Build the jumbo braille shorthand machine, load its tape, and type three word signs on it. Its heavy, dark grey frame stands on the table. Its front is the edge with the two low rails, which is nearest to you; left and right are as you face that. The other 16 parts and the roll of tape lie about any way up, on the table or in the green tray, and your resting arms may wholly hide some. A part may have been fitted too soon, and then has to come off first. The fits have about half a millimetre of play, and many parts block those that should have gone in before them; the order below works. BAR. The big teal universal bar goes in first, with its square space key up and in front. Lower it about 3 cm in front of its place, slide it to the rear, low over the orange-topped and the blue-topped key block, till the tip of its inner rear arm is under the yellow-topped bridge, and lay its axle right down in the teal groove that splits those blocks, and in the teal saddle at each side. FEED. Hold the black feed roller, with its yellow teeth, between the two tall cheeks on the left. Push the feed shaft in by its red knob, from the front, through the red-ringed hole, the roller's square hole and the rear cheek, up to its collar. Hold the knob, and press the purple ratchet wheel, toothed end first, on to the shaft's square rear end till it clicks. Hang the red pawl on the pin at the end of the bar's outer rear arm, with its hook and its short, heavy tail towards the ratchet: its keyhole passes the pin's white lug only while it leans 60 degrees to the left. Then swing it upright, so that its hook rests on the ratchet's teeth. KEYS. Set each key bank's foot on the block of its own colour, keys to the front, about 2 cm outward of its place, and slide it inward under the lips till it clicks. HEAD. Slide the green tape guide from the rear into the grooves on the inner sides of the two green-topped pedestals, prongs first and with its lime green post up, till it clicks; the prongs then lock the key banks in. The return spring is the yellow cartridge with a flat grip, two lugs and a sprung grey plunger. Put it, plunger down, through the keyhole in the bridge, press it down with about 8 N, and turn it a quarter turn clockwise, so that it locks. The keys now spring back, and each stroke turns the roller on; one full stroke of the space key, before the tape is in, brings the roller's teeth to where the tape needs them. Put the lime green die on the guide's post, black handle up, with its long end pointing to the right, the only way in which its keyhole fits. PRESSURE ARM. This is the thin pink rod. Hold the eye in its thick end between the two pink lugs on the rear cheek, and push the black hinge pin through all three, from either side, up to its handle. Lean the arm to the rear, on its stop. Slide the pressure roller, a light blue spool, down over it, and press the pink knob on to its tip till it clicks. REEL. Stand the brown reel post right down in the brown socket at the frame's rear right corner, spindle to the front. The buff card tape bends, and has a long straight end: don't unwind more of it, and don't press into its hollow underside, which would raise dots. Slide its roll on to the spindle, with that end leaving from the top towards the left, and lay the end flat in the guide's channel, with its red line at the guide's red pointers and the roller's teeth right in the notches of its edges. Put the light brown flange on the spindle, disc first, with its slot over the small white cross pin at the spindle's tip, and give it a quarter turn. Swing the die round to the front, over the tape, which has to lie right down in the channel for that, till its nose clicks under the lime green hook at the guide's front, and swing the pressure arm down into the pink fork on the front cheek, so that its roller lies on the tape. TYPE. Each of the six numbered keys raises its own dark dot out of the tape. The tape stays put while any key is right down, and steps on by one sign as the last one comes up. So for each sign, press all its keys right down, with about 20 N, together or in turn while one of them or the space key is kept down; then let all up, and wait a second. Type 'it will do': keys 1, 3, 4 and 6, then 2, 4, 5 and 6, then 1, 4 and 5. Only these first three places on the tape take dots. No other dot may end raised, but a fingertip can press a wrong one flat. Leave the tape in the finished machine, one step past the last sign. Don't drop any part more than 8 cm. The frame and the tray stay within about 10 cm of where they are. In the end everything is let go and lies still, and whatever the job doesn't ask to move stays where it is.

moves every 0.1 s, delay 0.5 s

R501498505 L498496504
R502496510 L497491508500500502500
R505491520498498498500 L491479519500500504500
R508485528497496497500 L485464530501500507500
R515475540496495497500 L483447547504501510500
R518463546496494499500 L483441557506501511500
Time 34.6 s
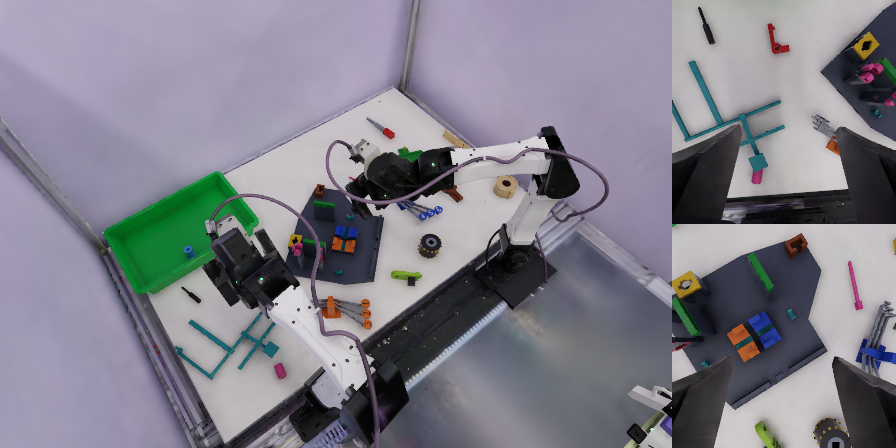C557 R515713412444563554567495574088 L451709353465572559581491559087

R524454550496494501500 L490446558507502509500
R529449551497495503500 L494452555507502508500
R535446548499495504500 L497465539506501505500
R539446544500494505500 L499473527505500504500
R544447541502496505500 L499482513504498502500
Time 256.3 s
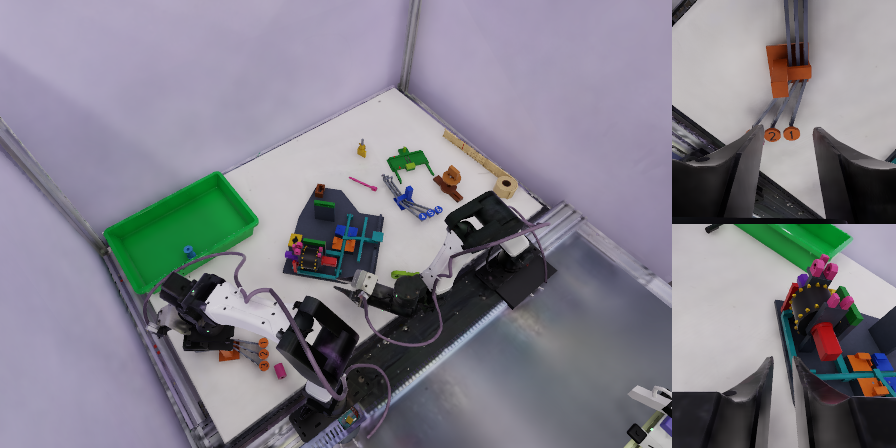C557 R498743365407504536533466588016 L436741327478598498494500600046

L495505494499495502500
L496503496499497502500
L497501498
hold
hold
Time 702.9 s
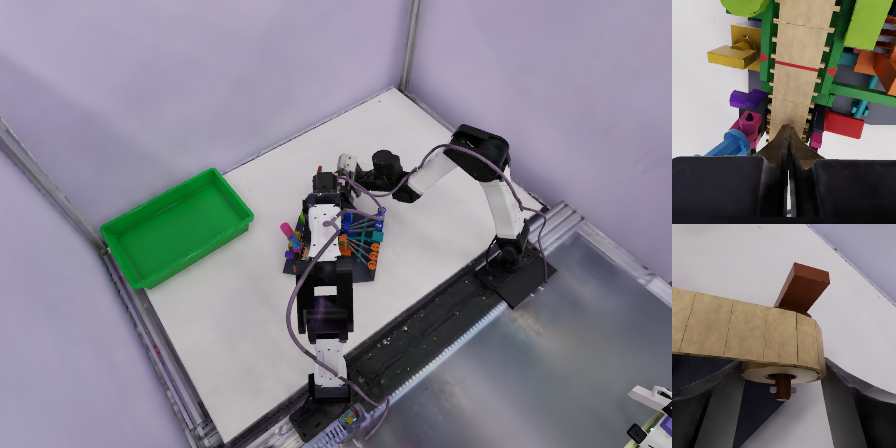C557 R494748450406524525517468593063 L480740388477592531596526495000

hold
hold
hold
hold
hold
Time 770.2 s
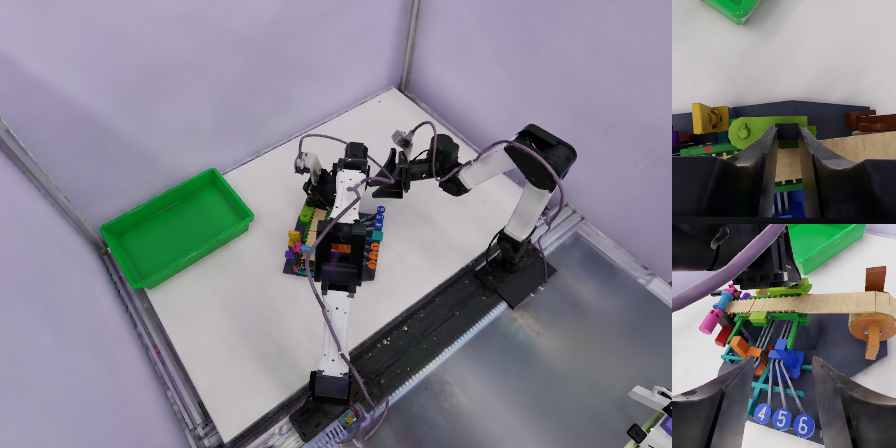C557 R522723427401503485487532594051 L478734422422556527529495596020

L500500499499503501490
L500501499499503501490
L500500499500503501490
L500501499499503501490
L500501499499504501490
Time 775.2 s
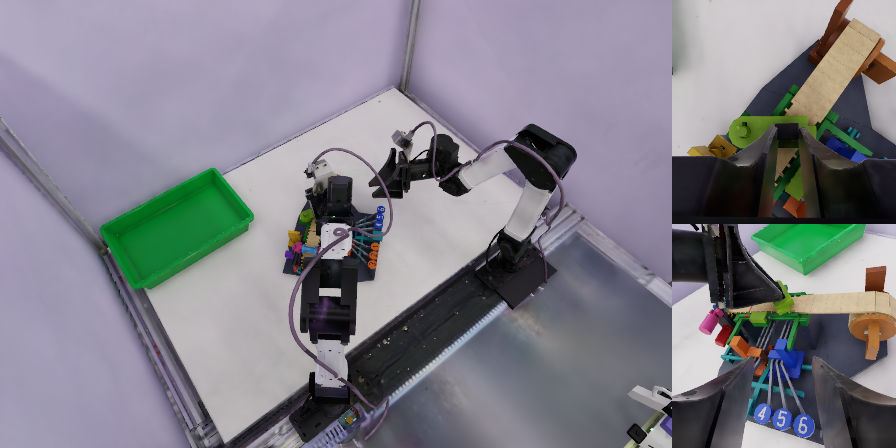C557 R522723427401503485487532594051 L485735418464552578591500542020

L502499497501514500490
L502499498501513500490
L501499498501512501490
L501499498501511501490
L501499498501511500490
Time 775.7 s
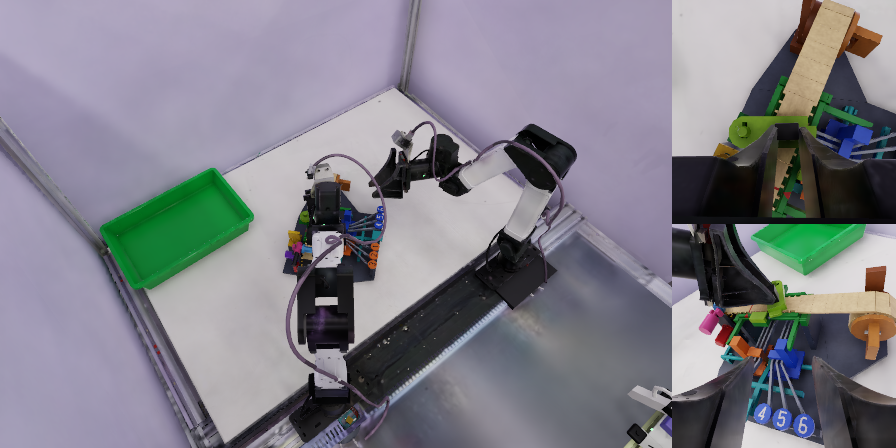C557 R522723427401503485487532594051 L486735416481552583598501521020

L500499498501510500490
L500499498501510500490
L500499499500509500490
L500499499500508500490
L500499499500508500490
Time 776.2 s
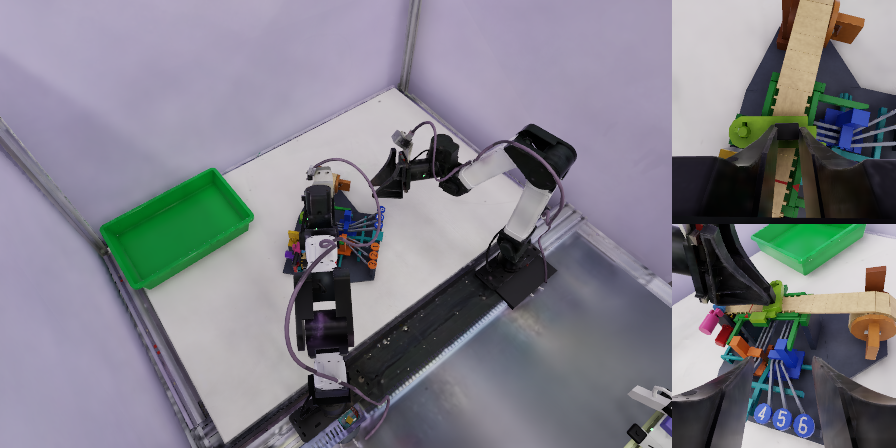C557 R522723427401503485487532594051 L486735415494552585600502506020

L500499499501507499490
L500499499501507499490
L500499500501507499490
L500499500500506499490
L500499501500505499490
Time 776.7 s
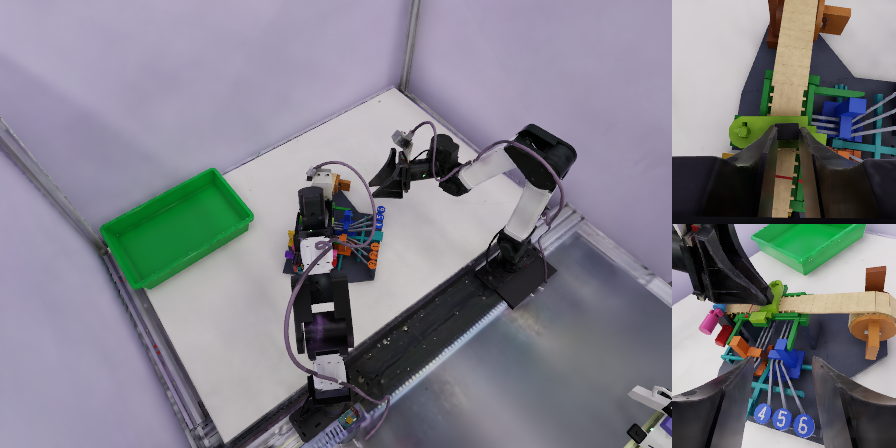C557 R522723427401503485487532594051 L486735414503552586600502496020

L500499501500503499490
L500499502
L500499502
L500499502
L500499502
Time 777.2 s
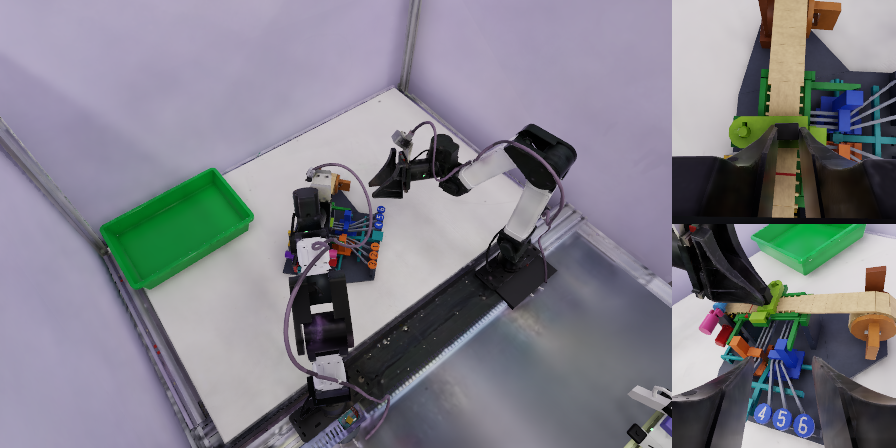C557 R522723427401503485487532594051 L486735413509552585599502489020

L500499502
L500499502
L500499502
L500499502
L500498502
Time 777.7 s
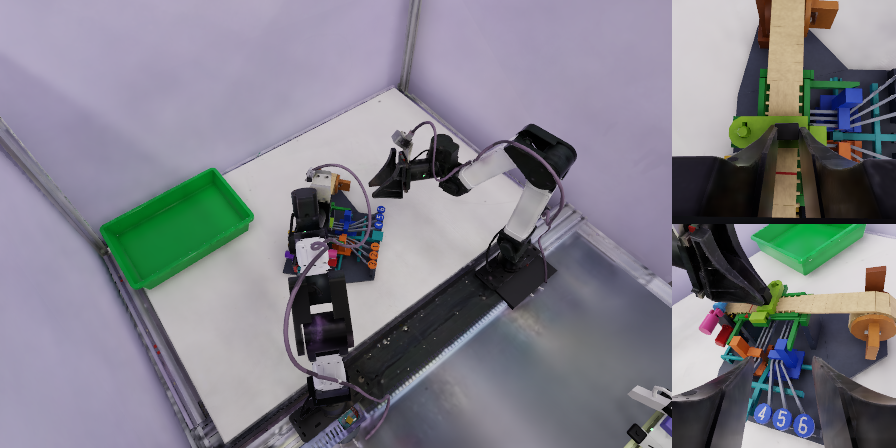C557 R522723427401503485487532594051 L486735413510552585599502487020

L500499502
L500499502
L500499502500501499490
L500500502500502499490
L500500501500503499490
L500500501500504500490
L500500499500503499490
L499500497
L499500495
L499500493
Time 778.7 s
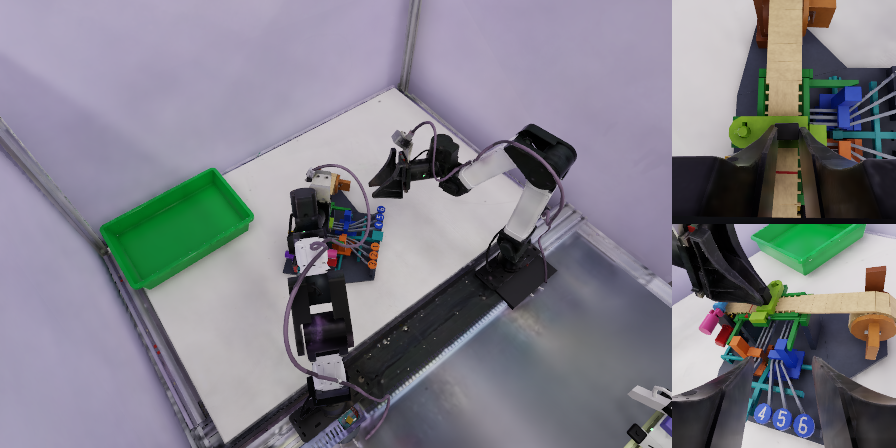C557 R522723427401503485487532594051 L486735413512552585599502485020

L499500493
L499500493
L499500493
L499500493
L499500493
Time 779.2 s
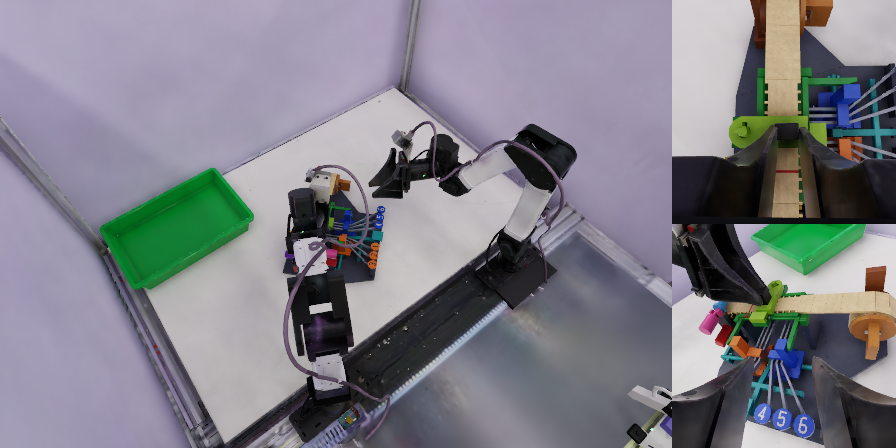C557 R522723427401503485487532594051 L486735413514551585599502483020

L499500493
L499500493
L499500493
L499500493
L499500493
L499500493
L499500493
L499500493
R499496500 L501500497500501500517
R498492501 L503500501500501500517
R493489505498502495500 L501497496500500500516
R487484509496504491500 L497492495
R481474511497506489500 L494486487503499501500
R479470510497506487500 L492482480504499502500
R482479506497506482500 L492476482506499503500
R485490504496506478500 L495473487507500504500
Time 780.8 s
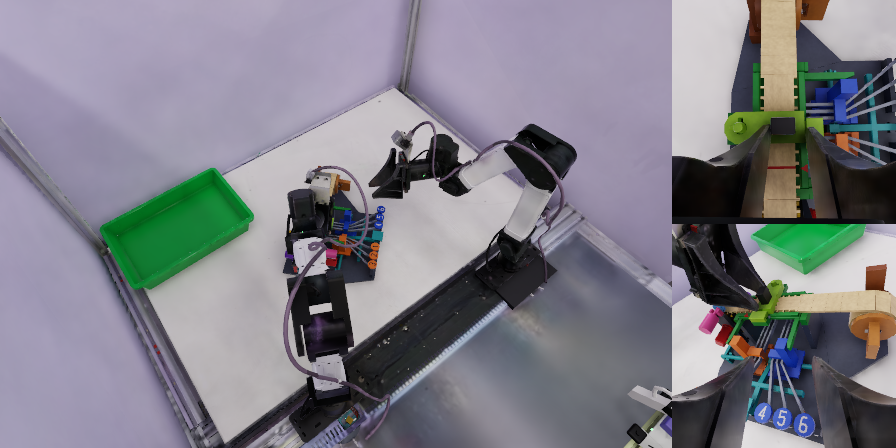C557 R522723427401504485487533593051 L487736412516553583598500482035

R490503500496506474500 L500462493510502508500
R494511497496506471500 L503456495512504511500
R498520494498505468500 L507438493516504514500
R501528493499504466500 L509422492521505516500
R507535490500503464500 L510411488523505519500
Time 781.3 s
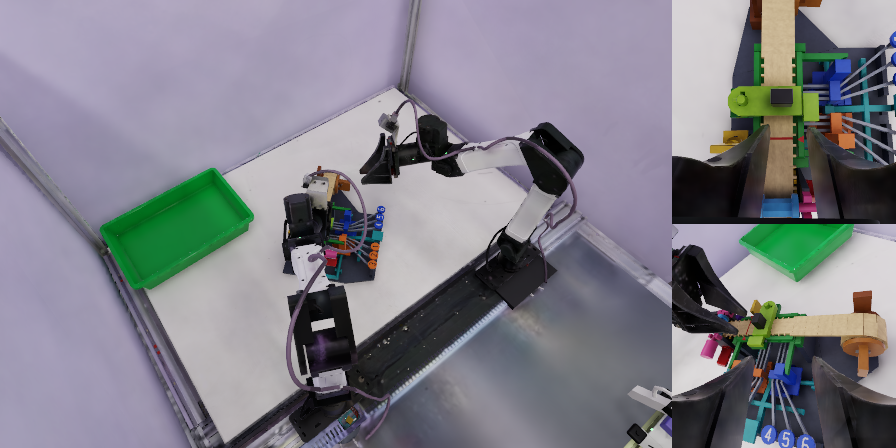C557 R514713431401514491496537593051 L486731405515554583598499483035

R512536488501501463500 L509405485525504521500
R518533487503500464500 L512412478522504523500
R521529486504498466500 L516420473518505525500
R526527486505497468500 L521440473510508526500
R528525486506496469500 L523455476505509527500
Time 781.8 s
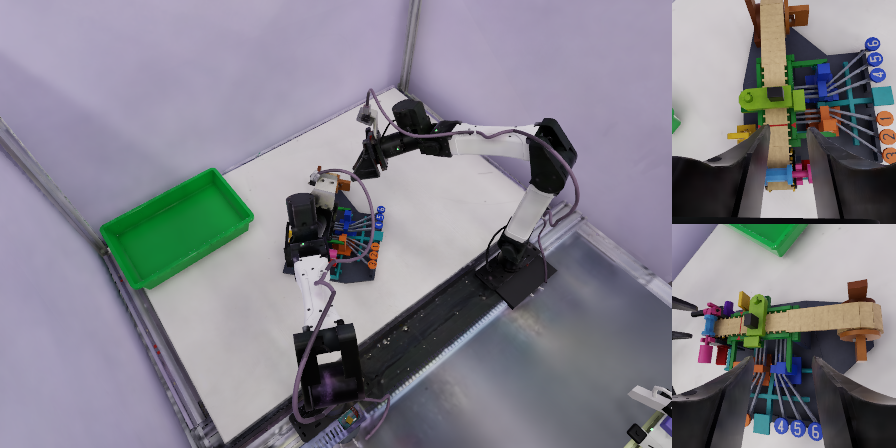C557 R508712431409542496513537592051 L488715398515546587597511477035

R532525488507494469500 L520479483497510528505
R534524488508493469500 L516498489492509529505
R535528488508492469500 L511509494489509530505
R535531488507491470500 L509515498488509530500
R532530490506491474500 L508521501486511533500
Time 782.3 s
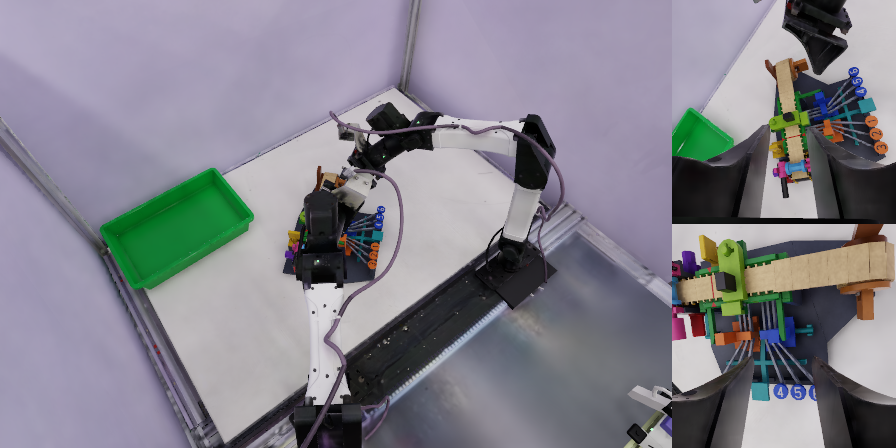C557 R511722426431573497525527593051 L498685388519531593587539470035

R529527492505492478500 L508523502485512535500
R524521495505493483500 L511534507480517541505
R521518495505493486500 L514545511475521545505
R519518495503494487500 L519560519472522543506
R519520494502495488500 L522569525470520538500
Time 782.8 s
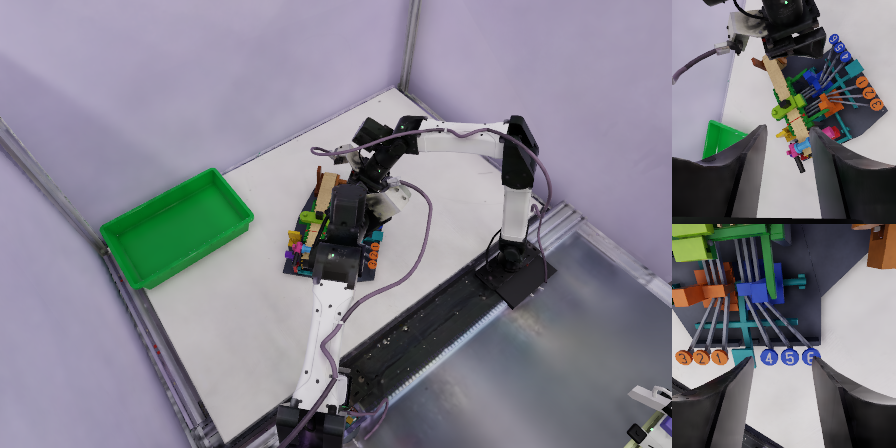C557 R519732421459591499524512596051 L507685381523549584564557448041

R517520495501496489500 L521571526473516531500
R515518495501497492500 L519567526477513526500
R511513496500497494500 L515558521482511521500
R508509496500497495500 L513551517485510518500
R505505497500497497500 L511542515489509515500
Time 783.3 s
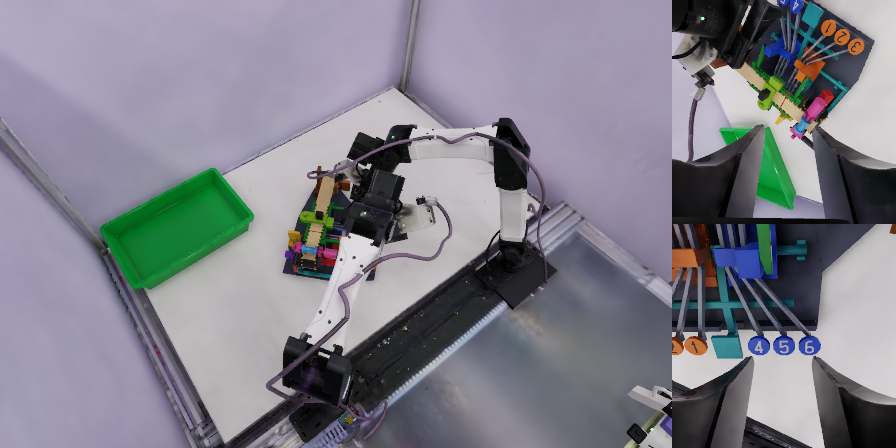C557 R524739420473596502519503598051 L515701382513582555519552417046

R504505497500498497500 L509538513490509514500
R504505497500498497500 L507533511492508512500
R504505497500498497500 L506530510493507511500
R504504497500498497500 L505526508495507510500
R504503498 L505523508496506509500
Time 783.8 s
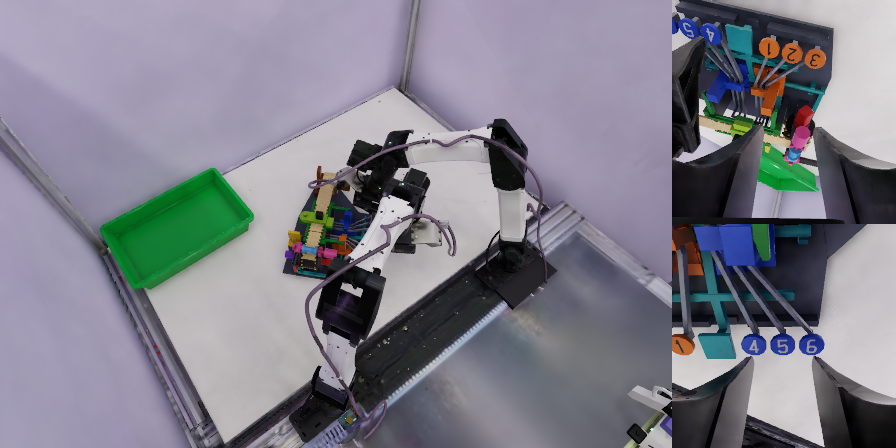C557 R527743419479598502518502598051 L521727386495598521494521402047

R504502499 L504521507497506508500
R504501499 L504519508498505507500
R504501499 L503517508500504506500
R504501499 L502515508501504505500
R503501499 L502511508502503504500
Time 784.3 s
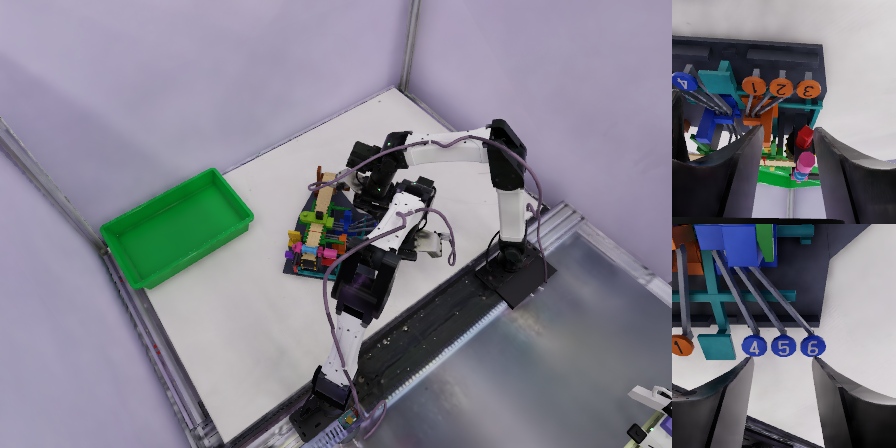C557 R527743419480598502517501599051 L523739387486599508486506401047

L502509508503503504500
L502509508503503504500
L502509508503503504500
L502509508503503504500
L502509508503503504500
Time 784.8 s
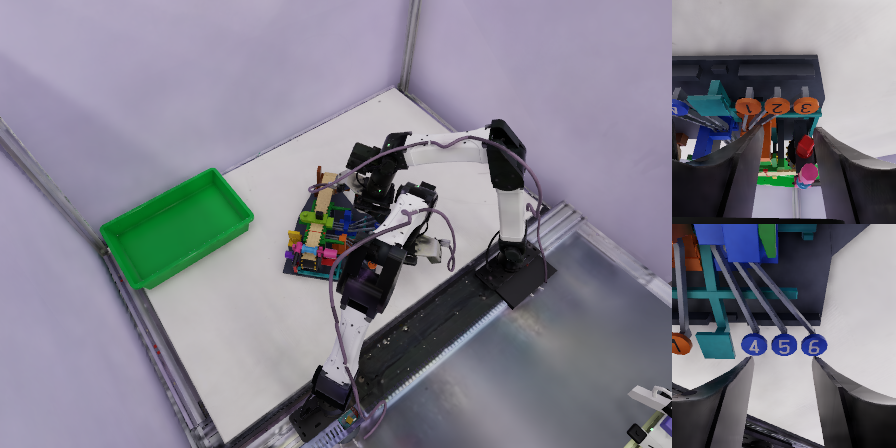C557 R528744419481598502516501599051 L524744387483598503483500401047

L502509506502502503500
L501508504
L499505502
L499502501
hold
hold
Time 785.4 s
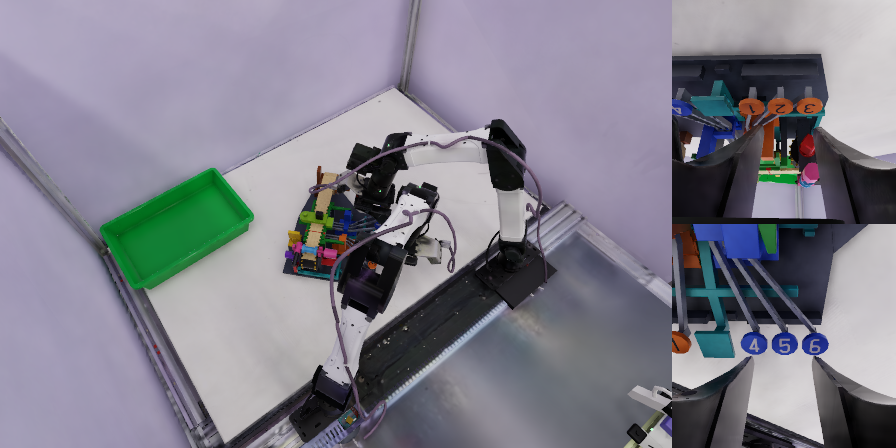C557 R528744419482598502516501599051 L524744388481598505482501402047

hold
hold
R499502502 L500503499
R499506504 L500507499
R499509503 L500510500
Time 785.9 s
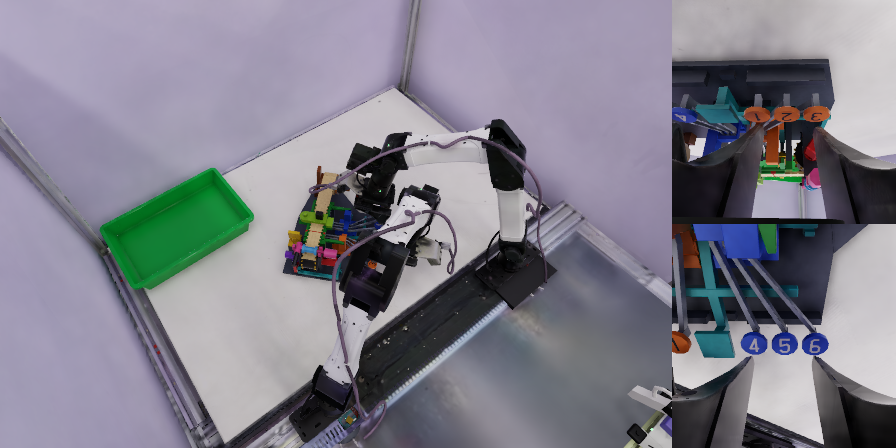C557 R528744419482598502516501599051 L524746389479598506480502402047

R499512503 L501512500
R497512504 L501511502
R496512505 L501510502
R497515504500501500500 L503513499498500499500
R500518503500501499500 L504519496496500498500
R503525502499500497500 L504525494495499497500
R506531500498500495500 L504532492493499497500
R509537499497500493500 L506538488490499496500
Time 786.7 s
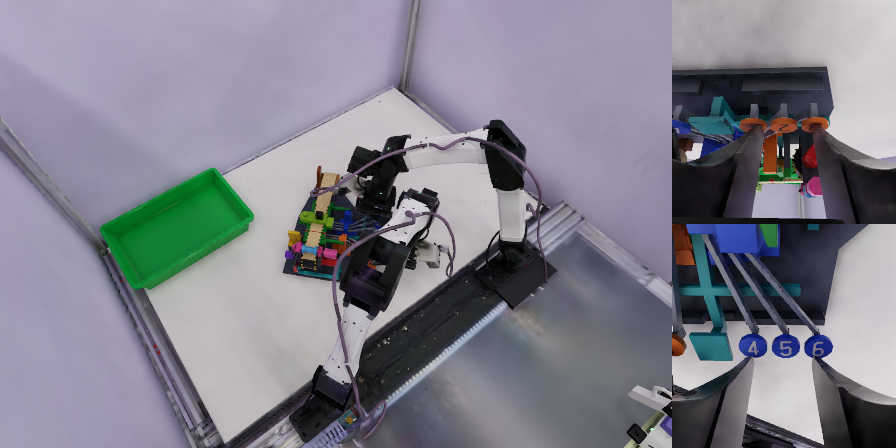C557 R529747418483599501516501599051 L524749389479598506480501402047

R513541498496500491500 L508543484488499495500
R513538498495500492500 L508540485486499495500
R512534499494501493500 L508536486485498495500
R511530499494500493500 L507532486486498495500
R511529498494500493500 L507532486486498494500
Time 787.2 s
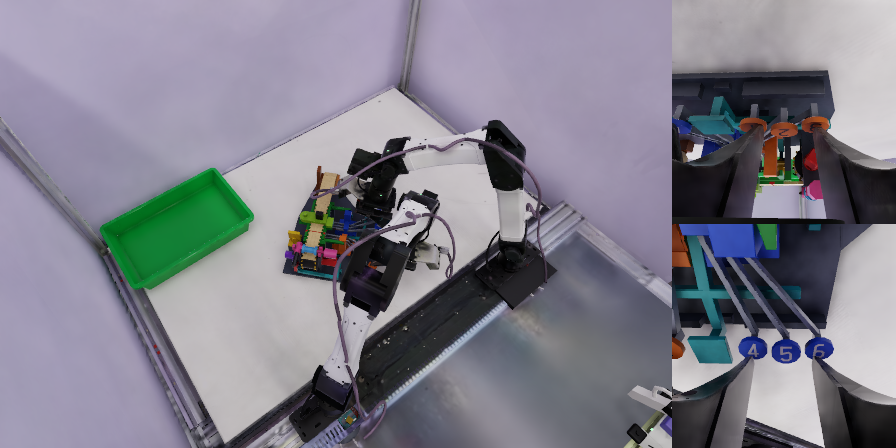C557 R530748418483599502516501599051 L524751389478597506480502402047

R511529496498500492500 L508531485491498493500
R510529494501499492500 L508531483495499493500
R510529495501499492500 L507531483495499493500
R511529496500500492500 L508529485495499493500
R511529497498500492500 L508530486490498494500
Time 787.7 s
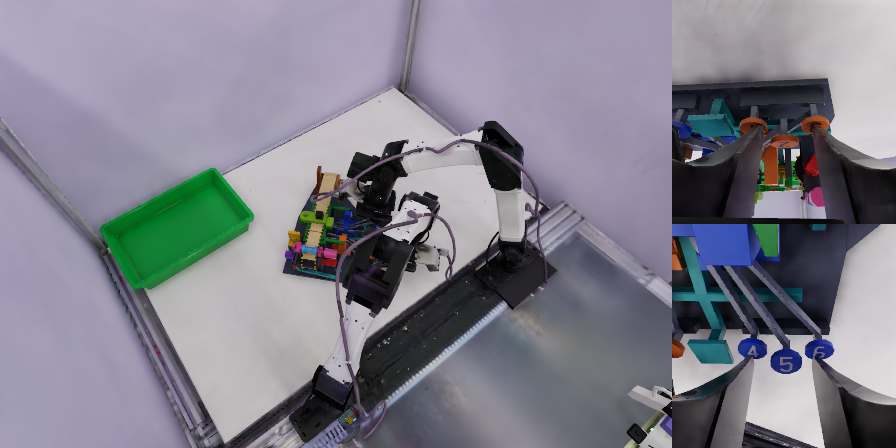C557 R530751418484599501516501599051 L525753389477597504479499402047

R511529499496501493500 L506532485486497495500
R505519501497500496500 L504521491490498497500
R499509504499500500500 L501510496494498498500
R499509503 L501510496495498497500
R499509503 L502511496495498497500
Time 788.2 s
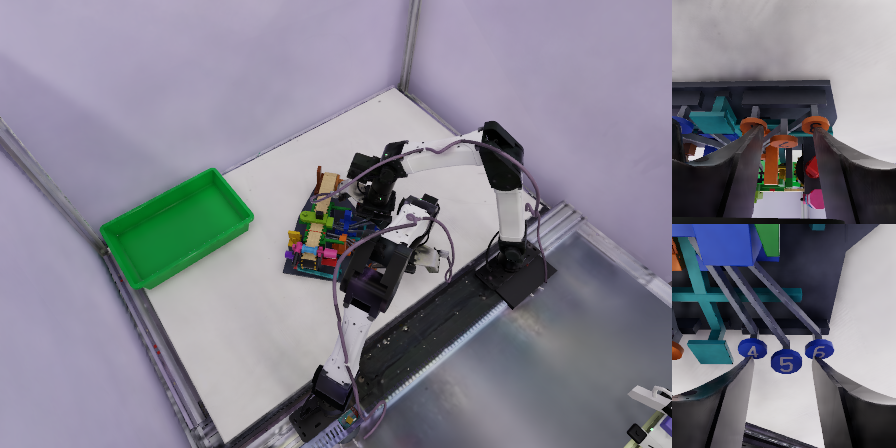C557 R530751418484599502516500599051 L525753389479597508478504402047

R499510503 L502511496495497497500
R500510503 L502511496495497497500
R500510503 L502511497495498497500
R499510503 L503511497496498496500
R500510503 L502511497496498496500
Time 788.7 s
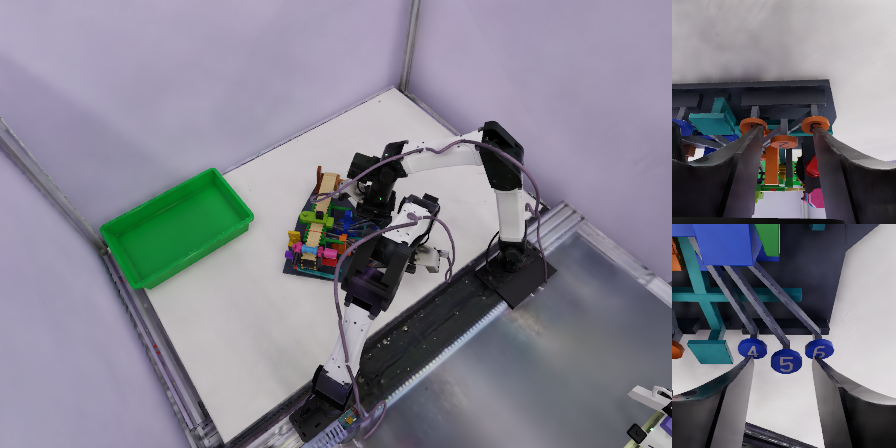C557 R530751418484599502516500599051 L525753389478597507478502402047

R500510503 L502511496496498496500
R500510503 L502511496496498497500
R500510503 L502511496496498497500
R500510503 L502511496496498496500
R500510503 L502511496496498496500
R500510504 L502511496496498497500
R496494505500500501500 L500495499498497497500
R493479506501500504500 L498480502501497498500
R492468504501500504500 L498469502501497498500
R493459503500500503500 L499459503501498498500
R494463503500500504500 L499463502501498498500
R496470503500500504500 L499470500
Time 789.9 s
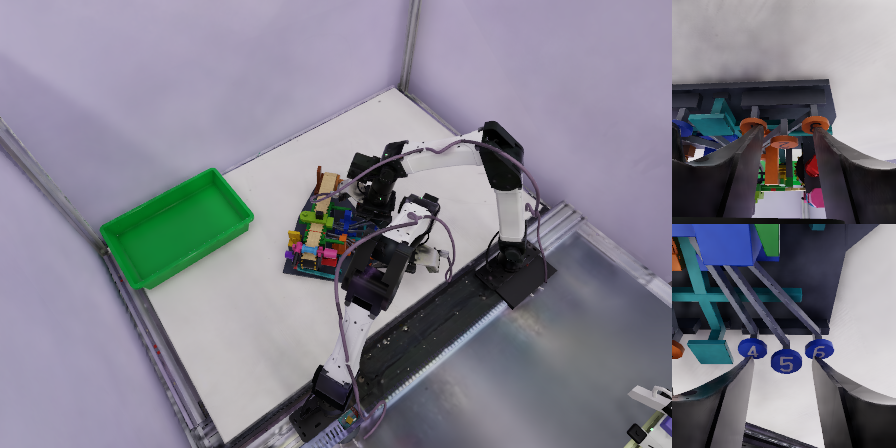C557 R530751418484599502516500599051 L525753389477597506478501402047

R500485501 L496485497
R500493502 L496493496
R498493502500500503500 L497494499
R497493502501500503500 L497493499
R497493502501500503500 L497493500
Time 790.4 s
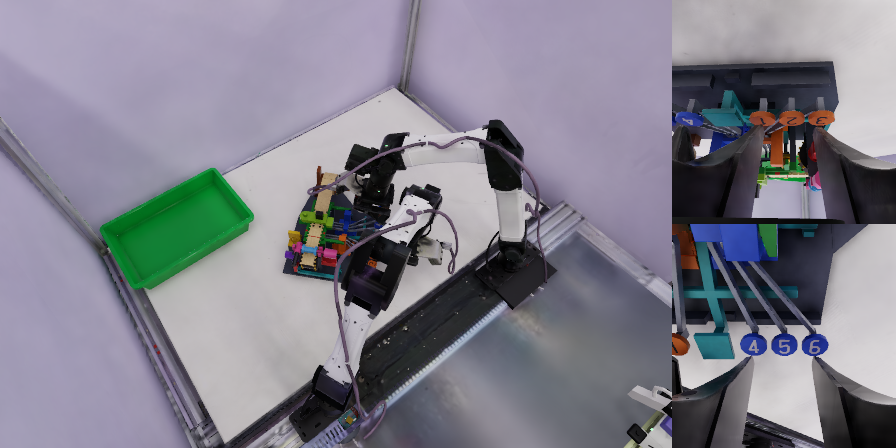C557 R528744419483598502516500599051 L525746390479598506479502402047

R497493502501500503500 L497492500
R497493502500500503500 L497492500
R497493502500500503500 L497492500
R497493502500500503500 L498492501502498499500
R497493502501500503500 L499491501
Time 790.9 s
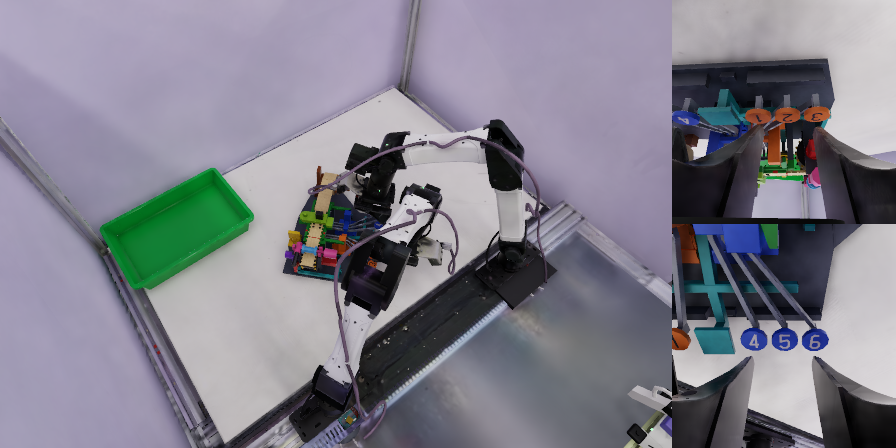C557 R529743418484599502516500599051 L525746389478597505479500402047

R497493502501500503500 L500491501
R497495502 L500492501
R498497502 L501492500
R498500502 L501494500
R498501501 L500497500
hold
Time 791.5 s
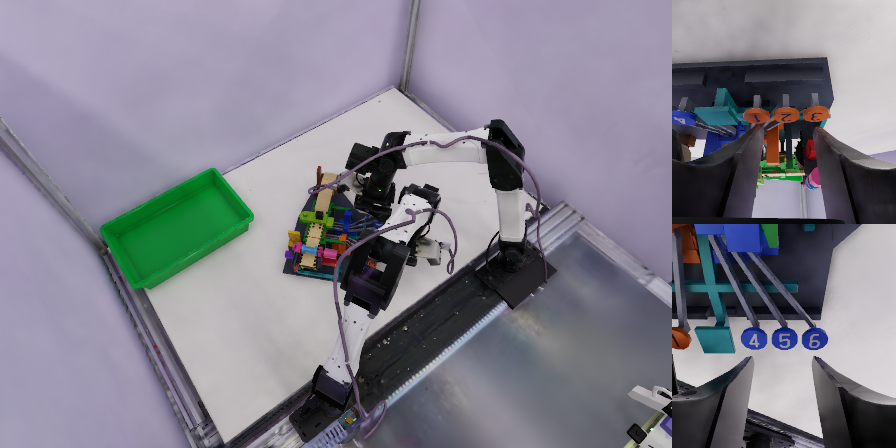C557 R529743419483599502516500599051 L524746389478597504480500402047

hold
hold
hold
hold
hold
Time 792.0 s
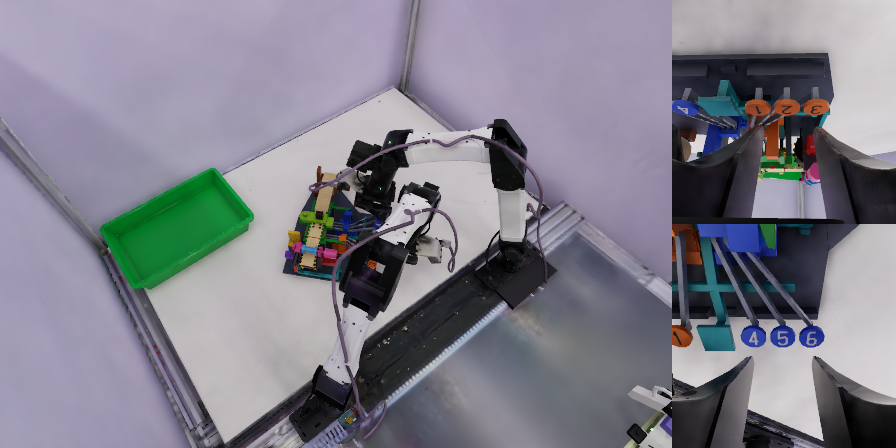C557 R528742419482598503516500599051 L524744389479598506481502402047

hold
hold
hold
R499496500 L500499500
R499492499 L500495500501500499500
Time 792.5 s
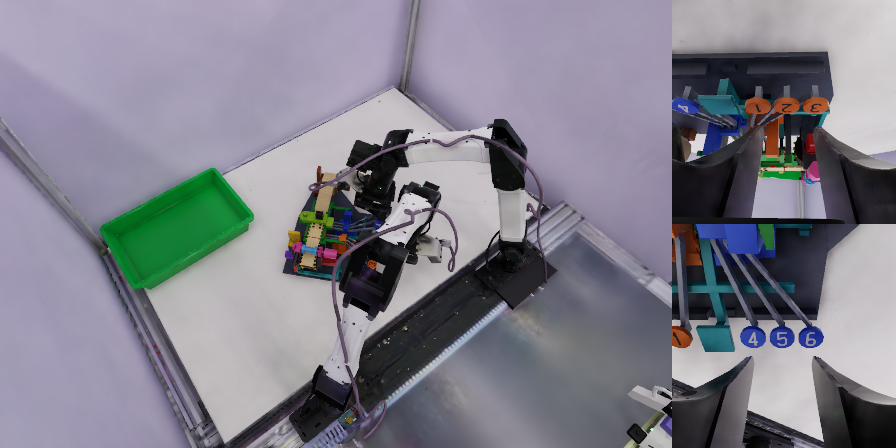C557 R528742419481598503516500599051 L524744389479598506481502402047

R498497501 L500495500502500497495
R499505502498500499500 L500496500502501495495
R502512500 L500497500503501493487
R502515500498500498500 L500498500504501491491
R502515498 L501502499505502491486
R503514498498500497500 L502504501505503490492
R505514498498500496500 L504505502506504490486
R506513498498500496500 L504505504506504490491
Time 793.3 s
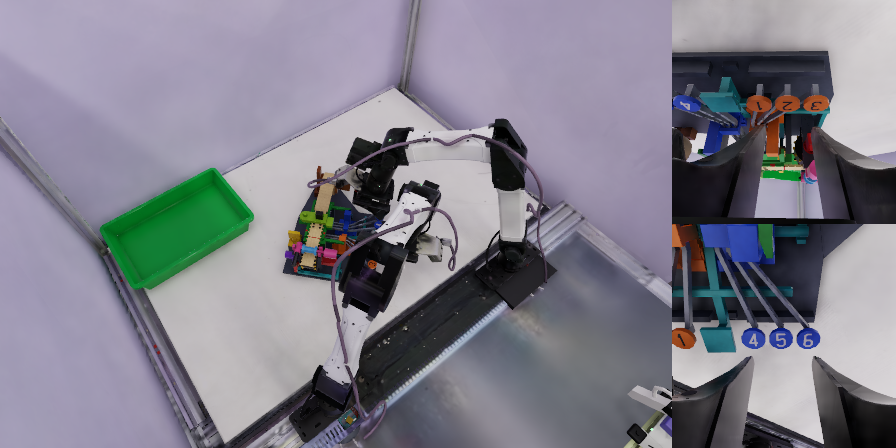C557 R527740420479598504516500599051 L525743389480598506481502402043

R505513497498500496500 L504505505507504490484
R505512497498500496500 L505505505507504490489
R505511497498500497500 L505506505507504491483
R505508498 L505506505506504491490
R503504499 L505509505505504493500
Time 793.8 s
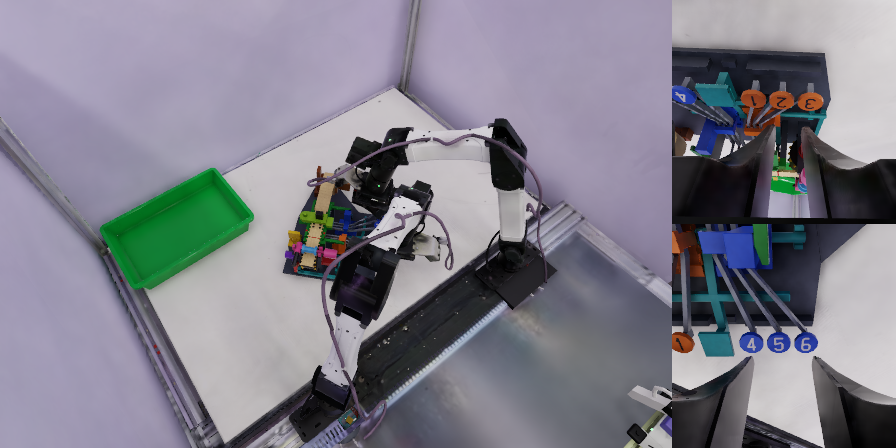C557 R526740420478598504516500599051 L523742388490599510483508402023

L505511505504504495500
R499499500 L505510505503504497500
L505507504503504498500
L504505504502503498500
L503505502502503498500
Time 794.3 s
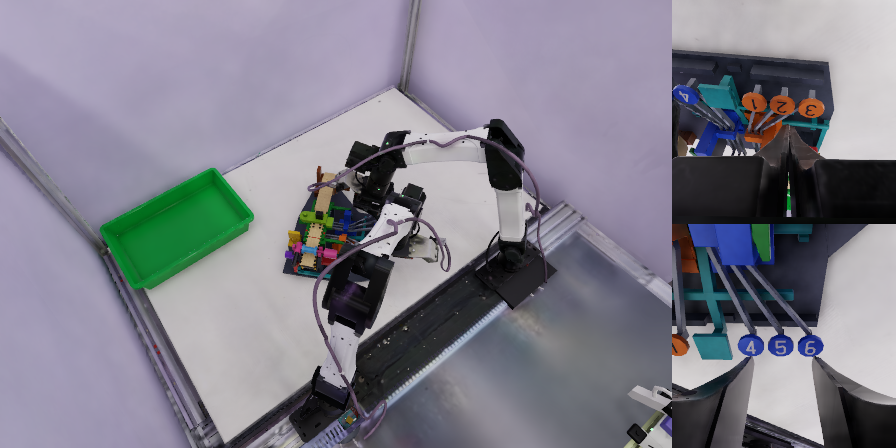C557 R528744420482598502516501599051 L523744388499599515484515403000

L503505501501503499500
L502505501501503499500
L502503501
L502501502
L502500501
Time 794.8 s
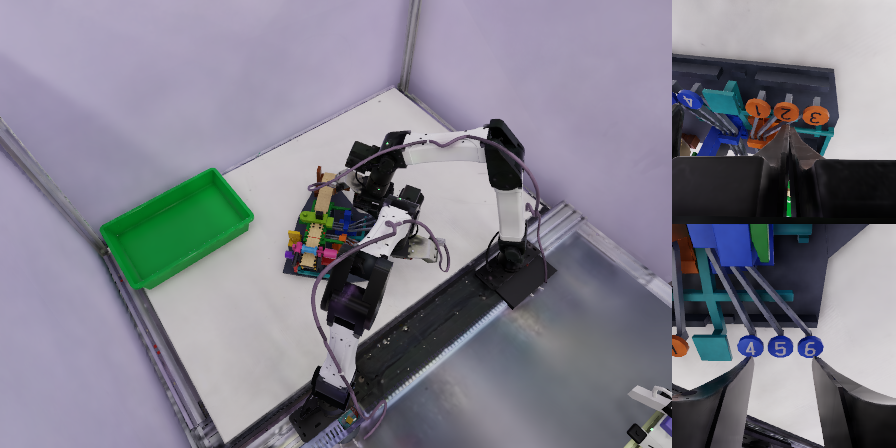C557 R527744420481598502516501599051 L524745389501598517483517403000

hold
hold
hold
hold
hold
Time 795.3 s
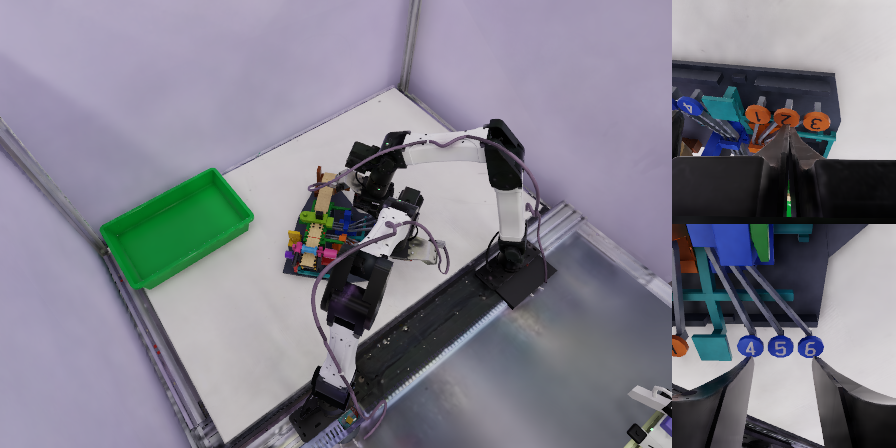C557 R528744420481598502516501599051 L524746389502598518481518403000

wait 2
R499502499 L500503500
R498506498500499500500 L500506500
R498509498 L500510500
R498511498 L500513501
R497512498 L500513502
R497512499 L501512503
R499515498500499498500 L501516499498500500500
R501520497499499497500 L500520496496500500500
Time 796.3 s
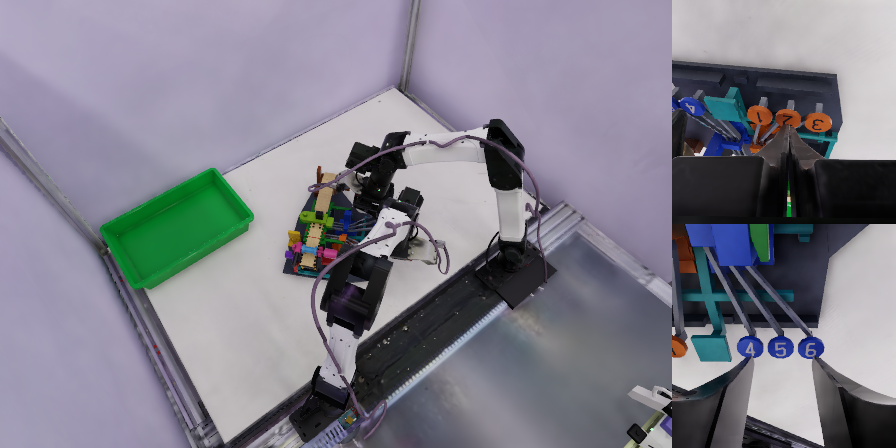C557 R528744420481598502516501599051 L525746389503598519481519404000

R505526497499500495500 L500525492494500500500
R508532497498500493500 L500531488492500500500
R511538496497500491500 L499536485490500501500
R515543494496500489500 L498539481487499501500
R514541495495500490500 L498537481487499501500
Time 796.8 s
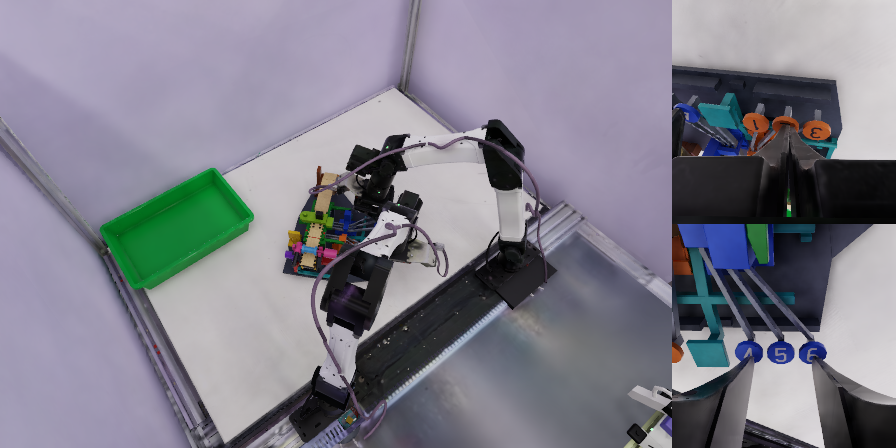C557 R528747420481598502516501599051 L525749389503598519481519404000

R514538496493500490500 L497535481487500502500
R513535496494500490500 L497533481487500502500
R513534494494499490500 L497532481487500502500
R512533492497499490500 L497531481487500502500
R512532490501499490500 L497531481487500502500
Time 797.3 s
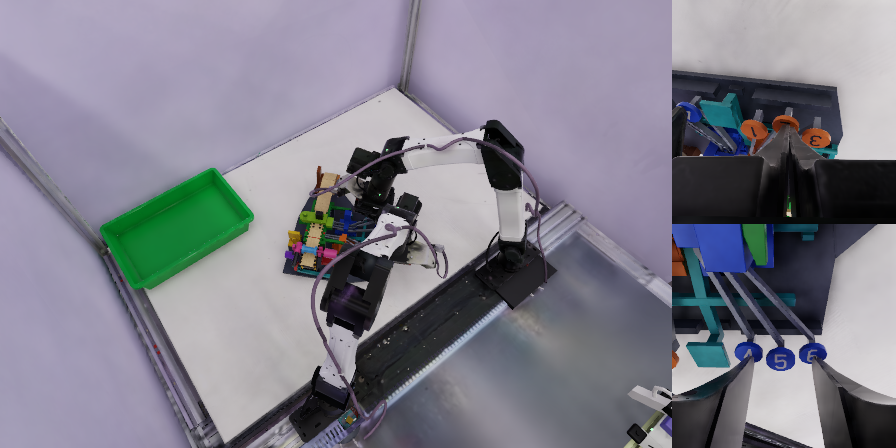C557 R528749419482598502516501599051 L525751389504598520481520404000

R512532491501499490500 L497529482488500502500
R512531493500500490500 L497529482488500502500
R513530494497500490500 L497528482488499502500
R513531495495500490500 L497528481488499502500
R507520497497500494500 L497520488492500502500
